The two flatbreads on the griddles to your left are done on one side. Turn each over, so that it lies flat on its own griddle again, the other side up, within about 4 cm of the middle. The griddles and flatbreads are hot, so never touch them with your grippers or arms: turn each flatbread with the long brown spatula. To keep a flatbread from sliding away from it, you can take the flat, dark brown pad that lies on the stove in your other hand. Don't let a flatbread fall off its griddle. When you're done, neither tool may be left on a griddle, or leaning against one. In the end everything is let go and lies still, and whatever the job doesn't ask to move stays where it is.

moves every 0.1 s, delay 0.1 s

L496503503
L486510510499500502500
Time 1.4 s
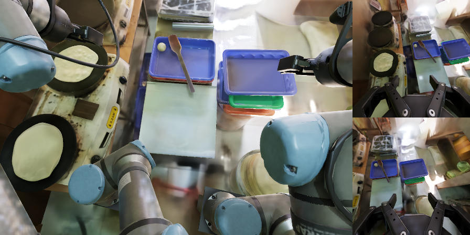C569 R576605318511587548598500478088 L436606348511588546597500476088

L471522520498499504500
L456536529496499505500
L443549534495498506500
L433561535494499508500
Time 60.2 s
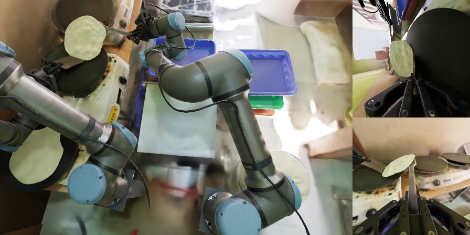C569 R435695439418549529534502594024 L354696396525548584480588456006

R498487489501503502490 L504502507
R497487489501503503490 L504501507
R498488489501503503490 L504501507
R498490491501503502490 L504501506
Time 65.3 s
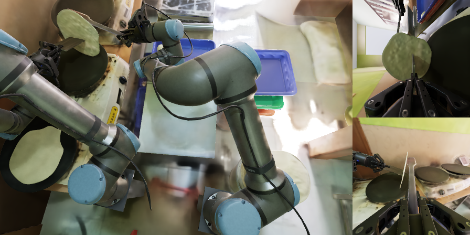C569 R429677421414538533536501593024 L362678408529537589494593463006

R499510494501500503490 L504484499502499496495
R499510494501500503490 L505484499503500496495
R498510494501500503490 L504484499503500496495
R498509495501500503490 L504486500503500497495
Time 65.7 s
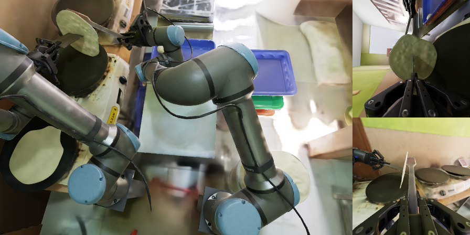C569 R429679420412534534536500593024 L363672408529533590499594466006

R497510494501499503490 L502486499502499497495
R496511493501499503490 L501485498502499497495
R495513493501498503490 L500484497502499496495
R494511494501499503490 L500485497502500496495
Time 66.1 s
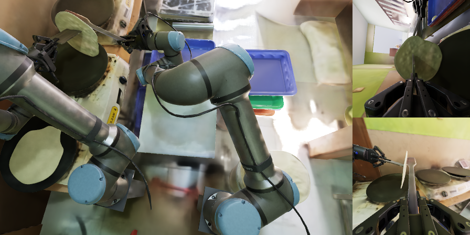C569 R428681418411529534535500594024 L364667408530529591503595469006

R495510494501498503490 L499485497502500496495
R494510493501498503490 L499485497502500497495
R493508492500497502490 L496490493501501498495
R492506490500496501490 L494494489
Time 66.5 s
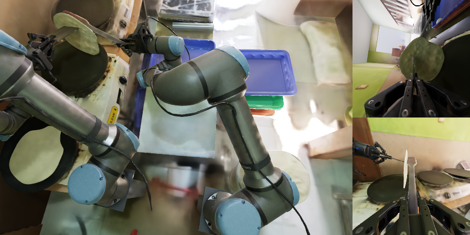C569 R427683416409526533534499594024 L364662407531526592508595471006

R491503489500496501490 L492498486500502500495
R492503490500496501490 L493498487501502500495
R492501490500496501490 L493496487501503500495
R492499490500496500490 L493495487
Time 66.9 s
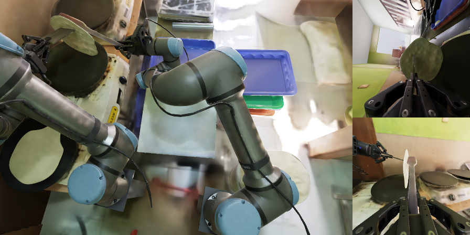C569 R425684413407524529529500596024 L361660402533525591507595471006

R492498490500496500490 L493493487500502500495
R492497490500496500490 L493493488500502500495
R493496490500496500490 L493493487500503501495
R493495491500496500490 L493494488
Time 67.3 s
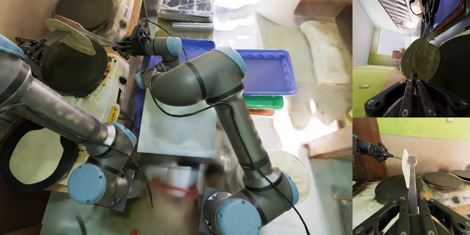C569 R422683410406524525525500597024 L358658398536525590507595470006

R493496491501496500490 L493494489500502501495
R493498491501497500490 L493495489500502500495
R492500491504497499490 L492498488499503501495
R492503491507498498490 L492503488
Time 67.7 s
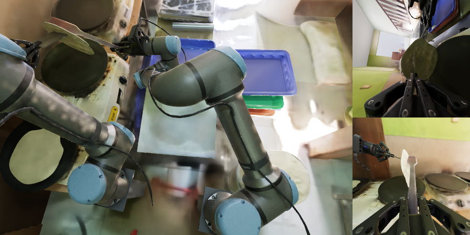C569 R420681408405524521521498598024 L355656393538526589505595470006

R494505491509499497490 L492506488499502502495
R494505491508499497490 L492507488
R494504491508499497490 L492506488500503502495
R493505492508499497490 L492506489
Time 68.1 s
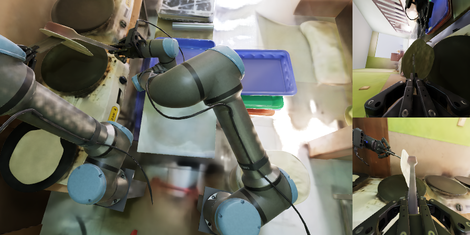C569 R418683405406525522520488597024 L352659389540528587503595469006

R494505492509499497490 L492507489499503502495
R494507493509499497490 L493508489
R495508494510498497490 L493510490499502503495
R495508495510498496490 L493512491500502503495
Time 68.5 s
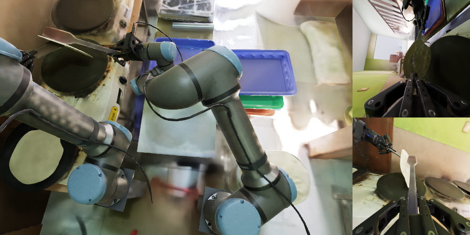C569 R417684403406525524518476595024 L350661385542529586500595468006

R495509496511498496490 L493514492500502503495
R495511496510499496490 L494513492500501503495
R495510498508498496490 L496513492499500504495
R496513499505497496490 L497515492499500505495
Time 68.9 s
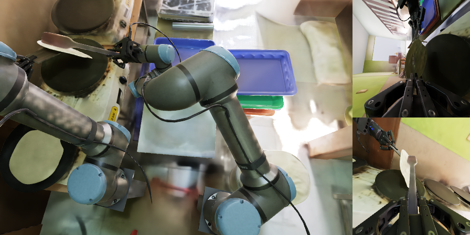C569 R415685403407526526515464592024 L348665382542531585496594467006

R496514501503496495490 L498516492500499505495
R496514502502496495490 L498516492500499505495
R497513503502496495490 L500516493500498505495
R498513503502496495490 L501516494500498504495
